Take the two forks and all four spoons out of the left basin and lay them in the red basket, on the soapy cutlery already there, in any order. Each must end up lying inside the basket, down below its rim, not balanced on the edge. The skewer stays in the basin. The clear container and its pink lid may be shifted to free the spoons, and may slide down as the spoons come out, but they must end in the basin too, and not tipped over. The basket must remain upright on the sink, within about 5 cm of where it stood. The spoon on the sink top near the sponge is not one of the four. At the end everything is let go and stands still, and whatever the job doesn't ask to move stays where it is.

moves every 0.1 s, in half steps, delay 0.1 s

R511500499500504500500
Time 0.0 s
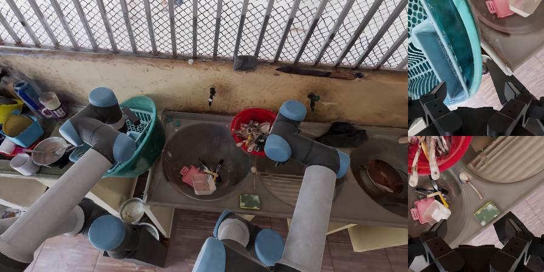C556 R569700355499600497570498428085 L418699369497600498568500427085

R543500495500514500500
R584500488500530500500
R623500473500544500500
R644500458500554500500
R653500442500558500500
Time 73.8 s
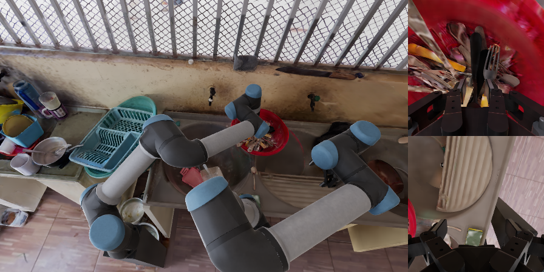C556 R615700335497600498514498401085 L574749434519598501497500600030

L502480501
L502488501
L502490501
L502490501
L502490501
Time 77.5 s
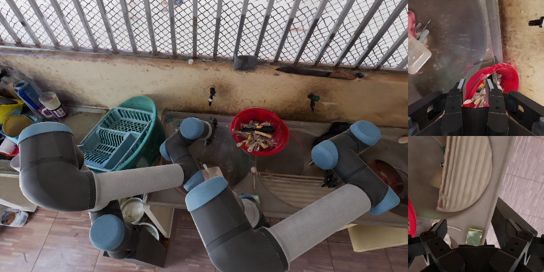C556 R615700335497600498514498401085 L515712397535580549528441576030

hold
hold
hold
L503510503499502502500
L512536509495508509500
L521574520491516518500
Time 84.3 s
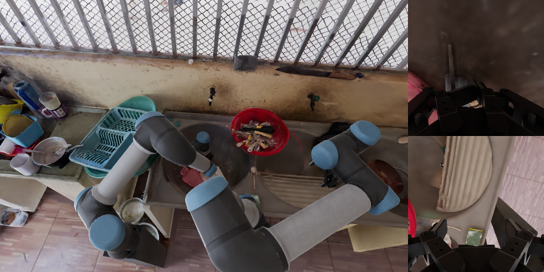C556 R615700335497600498514498401085 L507828412506599492585499552000

L500480531516486502500
L502480532516484500500
L504480530516484500500
L504480530517484498500
L506478531515484498500
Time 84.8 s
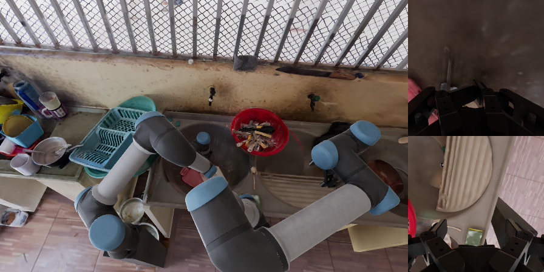C556 R615700335497600498514498401085 L506825418504600505579494561000

L507478529516486496500
L507482521509490496500
L507484519509492496500
L509482519509490496500
L509482521512490495500
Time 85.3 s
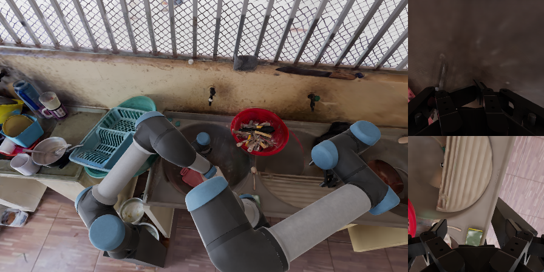C556 R615700335497600498514498401085 L507823423505599513573487567000

L509476519512488495500
L510472517510488494500
L510466515507488496500
L509464511503490497500
L509462506502490499500
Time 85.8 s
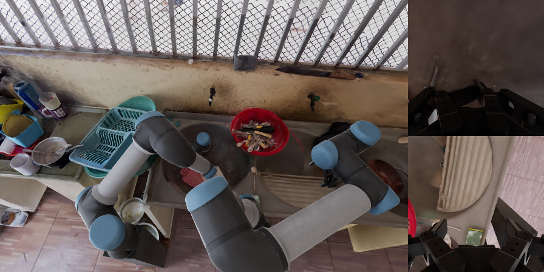C556 R615700335497600498514498401085 L508818426507598520566481573000

L507462506501490498500
L507472504
L505484504
L505490504
L503490503
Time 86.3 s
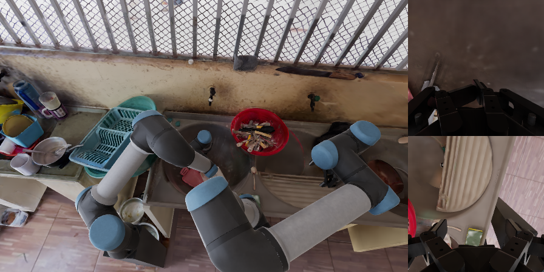C556 R615700335497600498514498401085 L508815426506598520563481576000

L503492503
L503492503
L503494503
L503494503
hold
hold
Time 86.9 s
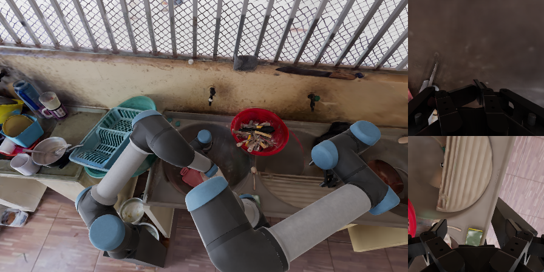C556 R615700335497600498514498401085 L509814427506598520563480575000

hold
hold
L499502487494508500530
L499504475488514499530
L499506466482520499529
L496506468482518499517
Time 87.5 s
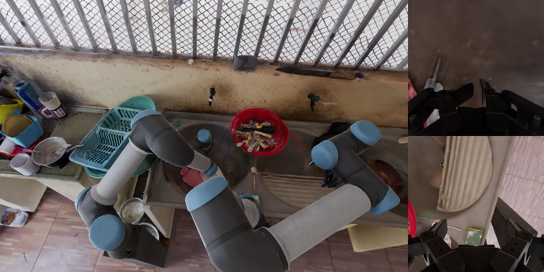C556 R615700335497600498514498401085 L509814423508599514568484572026

L496504478488512499505
L497502481490510499500
L498502479490512499500
L496504476488512499500
L495504480488512499500
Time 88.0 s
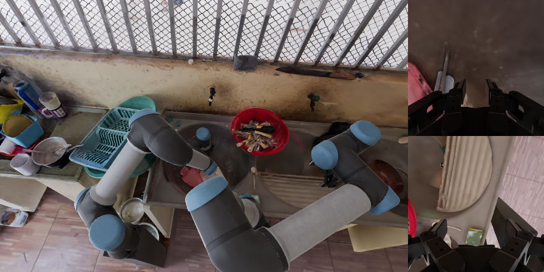C556 R615700335497600498514498401085 L509815418510599503575491566030

L495504482488510499500
L496504482490510499500
L498502485492508498500
L498502485492508500500
L495502486492508500500
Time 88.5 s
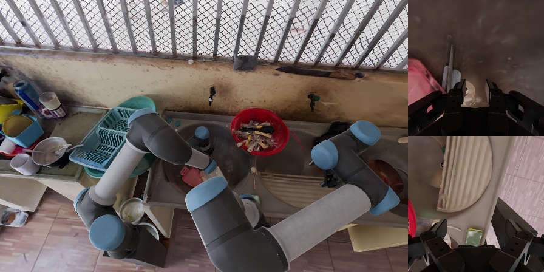C556 R615700335497600498514498401085 L509815414511599495579495561030

L497502487494508500500
L497502489494506498500
L499502489494506498500
L498502491494504498500
L498502493
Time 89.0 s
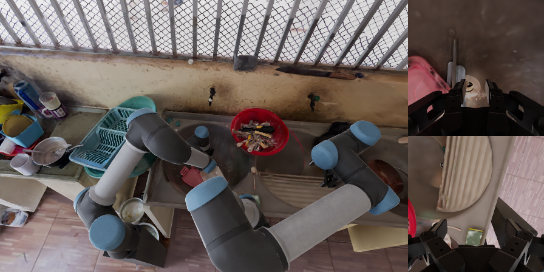C556 R615700335497600498514498401085 L508815412511599489582497557030

L498504493498504501500
L498504493496504501500
L498502493496504501500
L498504493496504499500
L498504493
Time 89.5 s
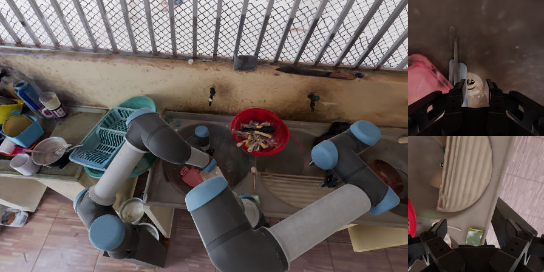C556 R615700335497600498514498401085 L508815411511599487583498555030

L498504493496504499500
L496506491
L496504491496504501500
L496506491
L496506493496504501500
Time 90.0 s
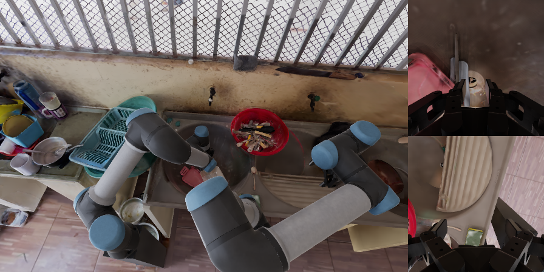C556 R615700335497600498514498401085 L508816409511598484585499553030

L498504493
L498504493496504501500
L498506493
L497504495
L497506497
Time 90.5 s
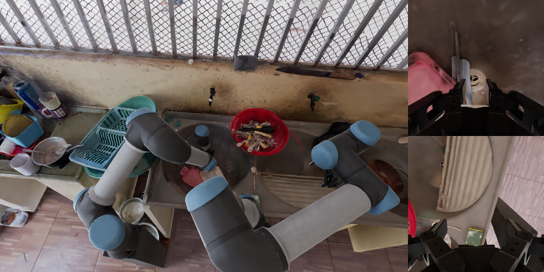C556 R615700335497600498514498401085 L508815408511598482586500551030

L497506497
L497506497
L497504497
L499504498
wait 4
L496504505508500502500
L495508511515498506500
L492510514520498510500
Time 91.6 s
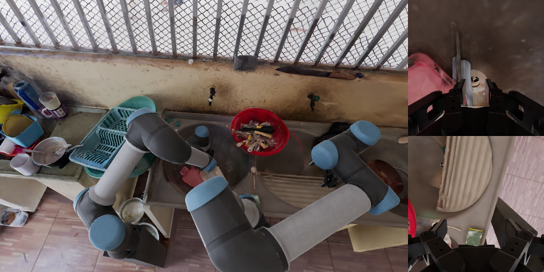C556 R615700335497600498514498401085 L507817409509599486586499551030

L494510515520496510500
L492510514520498510500
L494510515522496510500
L494510513522498510500
L494510513520496510500
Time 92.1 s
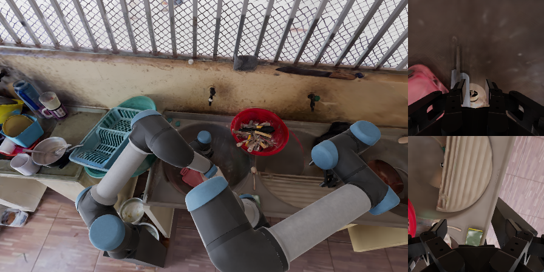C556 R615700335497600498514498401085 L506819413501600503585497553030

L492510512520498510500
L492510512520498510500
L492510512522498510500
L494510513520498510500
L492512512520496510500
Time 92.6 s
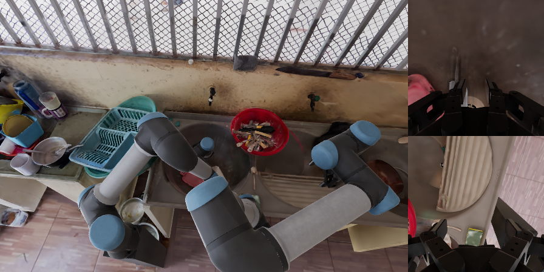C556 R615700335497600498514498401085 L504821416494598519584495554030

L493512511520498510500
L493518511515498506500
L495522511507500504500
L497522510
L498514506
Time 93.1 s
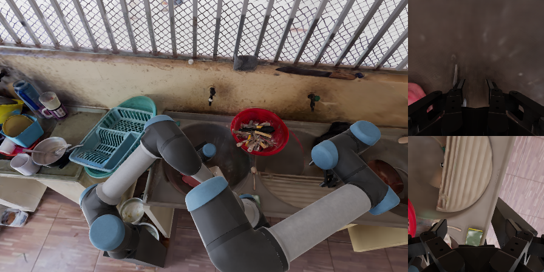C556 R615700335497600498514498401085 L503825418489595528584494554030

L496506501
L492502498498498501500
L484502491496498505500
L476502487494498507500
L480502490496500505500
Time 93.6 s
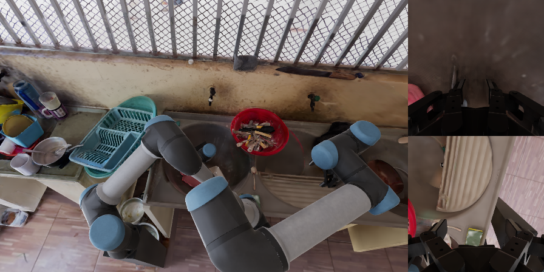C556 R615700335497600498514498401085 L502826418488596527583495555030

L500500500500500500500
L500500500
L518500511
L514500510
L505500504
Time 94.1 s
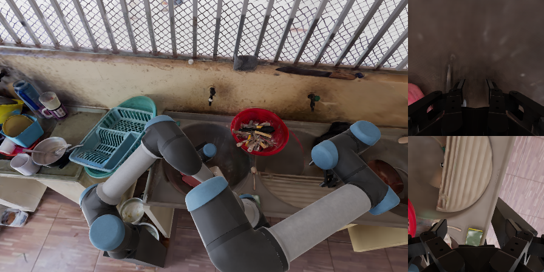C556 R615700335497600498514498401085 L504826418488596527583495555030

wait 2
L498500499
L494500498
L485500494497500503500
L480500490496500505500
L485498494496498505500
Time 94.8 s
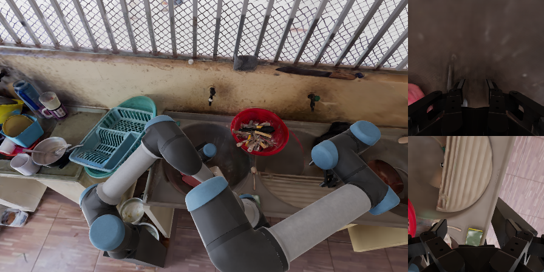C556 R615700335497600498514498401085 L502826417486596525584497555030

L487498494499498504500
L484498491496498505500
L482498491
L482500491496500505500
L482502491
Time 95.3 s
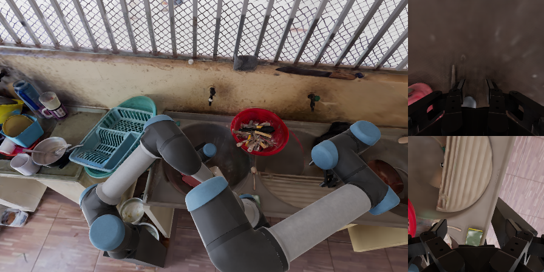C556 R615700335497600498514498401085 L500826416484596524583500556030

L480502490496500505500
L480502490496498505500
L482502491496498505500
L482502491
L487502494
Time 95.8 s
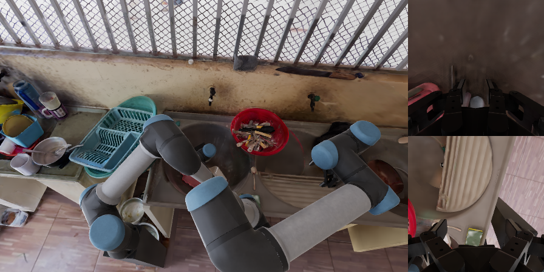C556 R615700335497600498514498401085 L497826414481596523583503556030

L493502496493500502500
L497502497489500501500
L499502498487498501500
L500500500490498499500
L504500501490498499500
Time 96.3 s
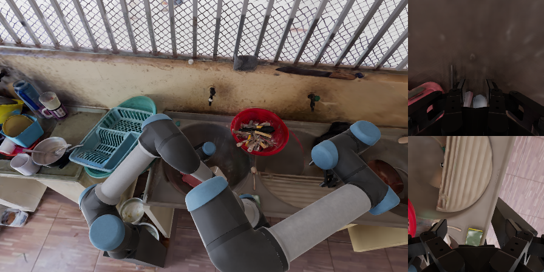C556 R615700335497600498514498401085 L497826414481597517582507556030

L504498501492500498500
L506498502492500498500
L503498503
L503498503
L504498501
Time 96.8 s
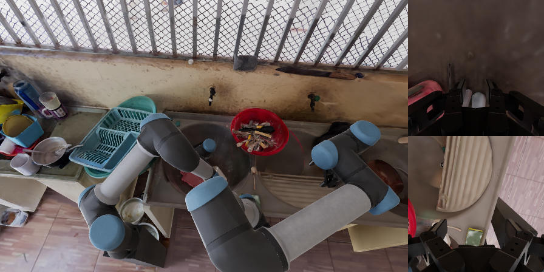C556 R615700335497600498514498401085 L498826414482598512583509556030

L506498502
L506500502
L506500500
L506500500
L508500500
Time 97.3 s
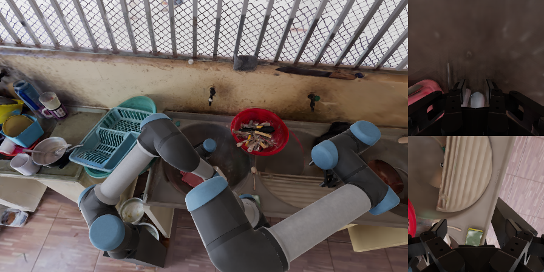C556 R615700335497600498514498401085 L499826414482598512583509556030

L508500500
L506500500
hold
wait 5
L499498504505504495500
L497496510511508491500
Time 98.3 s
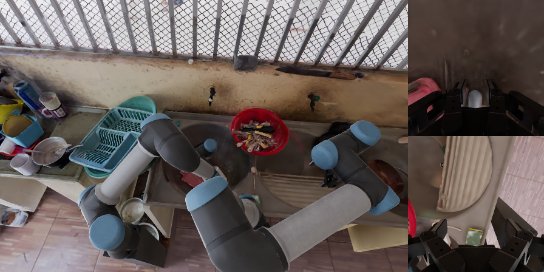C556 R615700335497600498514498401085 L500826414483598512583508556030

L499498512516508496500
L501498511516504502500
L501500504511500505470
L500502500506500502470
L499504498502500501470
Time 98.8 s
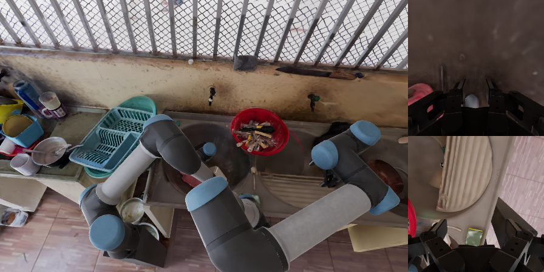C556 R615700335497600498514498401085 L500826416484596522585502553014

L499506498501500502485
L499504496
L502504494
L502504492
L502504492
